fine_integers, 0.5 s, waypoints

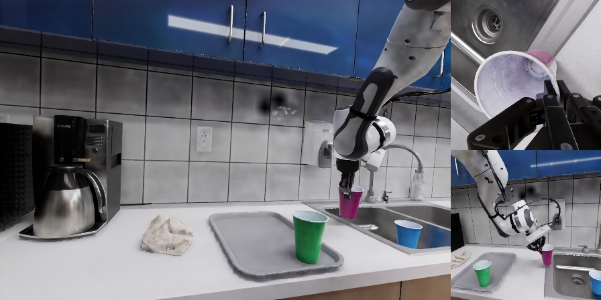R 606 -247 128, 24 -33 -91, -50 77 -41, 9. Camera -61 439 311, 96 -28 -4, -27 -96 5
60637,-24710,12834,-8390,28225,-5894,917

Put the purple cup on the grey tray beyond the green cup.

57349,-5031,14320,-6397,29584,-4900,935
